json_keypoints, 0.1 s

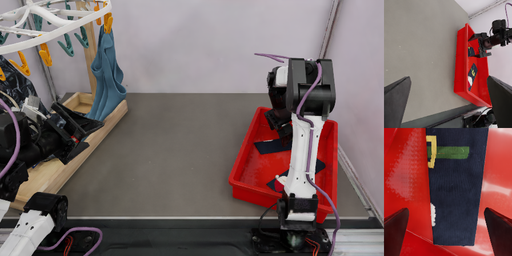R 403 -364 46, 14 -40 -91, -97 -23 -5, 90. L 147 209 246, 90 -41 -15, -13 -57 81, 90. Camera -462 -50 712, 81 0 -59, 0 -100 0
{"right": {"points": [386.1, -316.4, 155.2, 455.9, -351.8, 49.0, 349.3, -377.0, 44.0]}, "left": {"points": [39.1, 258.4, 263.6, 139.7, 177.3, 290.5, 154.4, 240.4, 201.8]}}

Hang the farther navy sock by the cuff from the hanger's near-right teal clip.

{"right": {"points": [384.5, -314.3, 144.2, 451.5, -352.6, 37.2, 344.4, -376.1, 34.7]}}
